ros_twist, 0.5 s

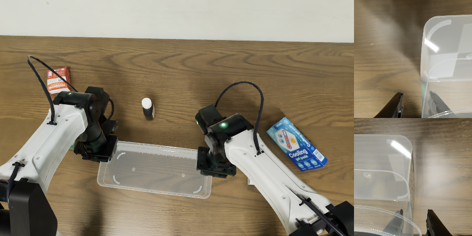R 242 -89 76, -25 9 -96, -12 -99 -7, 21. L 271 222 73, -31 -1 -95, -9 -100 4, 20. Camera 160 4 765, 34 1 -94, 3 -100 0

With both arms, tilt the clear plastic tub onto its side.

right_twist: {linear: {x: 0.000, y: -0.001, z: 0.000}, angular: {x: 0.00, y: 0.00, z: 0.01}}
right_gripper: {position: 0.000}
left_twist: {linear: {x: -0.001, y: -0.001, z: 0.000}, angular: {x: -0.02, y: 0.00, z: 0.00}}
left_gripper: {position: 0.000}
